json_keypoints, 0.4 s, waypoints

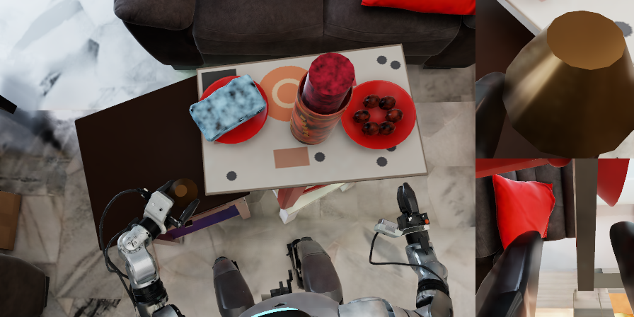R 219 -362 813, 100 -7 -1, 1 0 100, 38. L 332 148 869, 56 -70 -44, -77 -63 1, 65. Camera 145 0 1852, 23 1 -97, -24 -97 -6
{"right": {"points": [99.1, -352.8, 814.2, 218.4, -361.5, 784.1, 219.0, -361.6, 841.7]}, "left": {"points": [263.8, 231.9, 921.8, 298.7, 121.6, 868.9, 364.4, 175.1, 868.3]}}

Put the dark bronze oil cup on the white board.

{"right": {"points": [99.1, -352.7, 814.0, 218.5, -361.4, 784.6, 219.0, -361.4, 841.0]}, "left": {"points": [282.2, 86.2, 925.7, 324.0, -18.2, 872.6, 374.7, 22.8, 872.0]}}
